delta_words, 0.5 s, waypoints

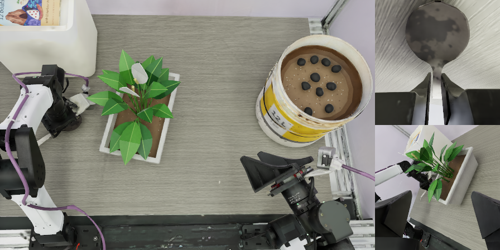R 187 735 168, -48 3 88, 60 74 30, 89. L -368 1024 309, -7 99 -9, 63 -3 -77, 11. Camera 1054, 4 95 31, 100 -4 0

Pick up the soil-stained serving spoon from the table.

R left 52 up 2 tipaway 8 ccw 6 tipright 17 close 44 L right 38 up 77 near 25 tipaway 2 ccw 21 tipright 10 close 11
